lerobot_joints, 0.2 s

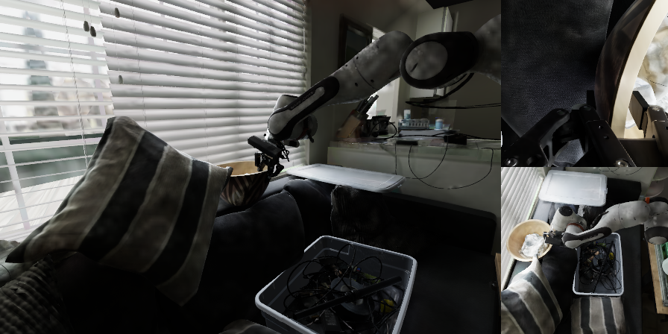R joints -1 48 -5 -74 10 145 77, 840 -63 137, 39 1 -92, 92 4 39, 38. Camera 211 690 392, 66 -72 -21, -74 -67 -3
{"j1.pos": -1.1, "j2.pos": 48.3, "j3.pos": -5.0, "j4.pos": -74.5, "j5.pos": 9.8, "j6.pos": 145.3, "j7.pos": 76.9, "grip.pos": 44}

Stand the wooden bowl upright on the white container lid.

{"j1.pos": -1.3, "j2.pos": 48.1, "j3.pos": -4.7, "j4.pos": -74.8, "j5.pos": 10.0, "j6.pos": 145.4, "j7.pos": 76.3, "grip.pos": 0}
